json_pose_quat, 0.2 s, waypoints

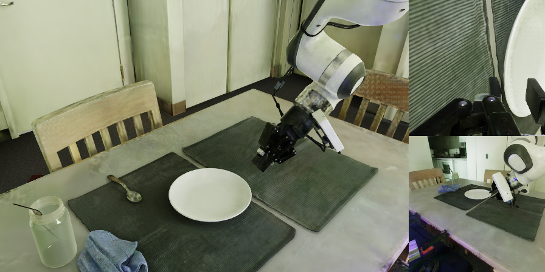R 557 -146 63, 18 75 -63, 17 61 77, 29. Camera 130 456 565, 62 -60 -50, -69 -72 0
{"arm": {"position": [0.557, -0.146, 0.063], "rotation": [0.046, 0.119, 0.896, 0.426], "gripper": 0.029}}

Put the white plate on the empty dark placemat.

{"arm": {"position": [0.559, -0.147, 0.066], "rotation": [0.052, 0.115, 0.891, 0.437]}}
